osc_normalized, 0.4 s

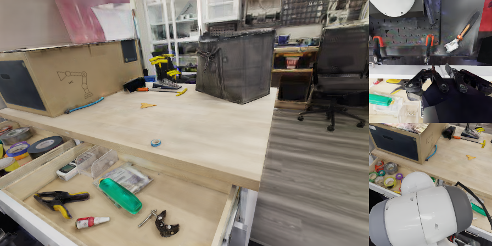R 225 137 -31, -15 -3 -99, 3 100 -3, 40. Camera 176 -650 333, 79 42 -45, 43 -90 -9

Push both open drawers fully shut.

[0.013, 0.008, -0.075, 0.003, 0.007, 0.005, 0.10]
